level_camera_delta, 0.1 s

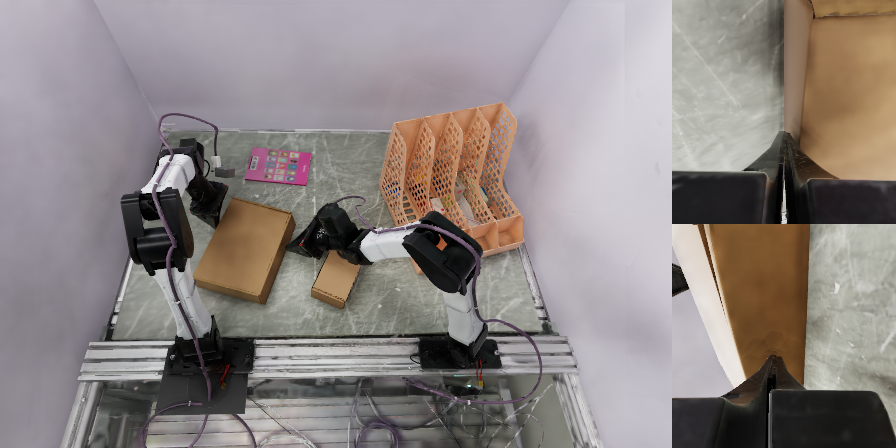R -89 906 470, -74 55 38, 53 83 -19, 0. L -300 894 529, 19 98 7, 95 -16 -26, 0. Camera 949, 3 86 51, 100 -4 0

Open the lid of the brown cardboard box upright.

R491489506503500504500
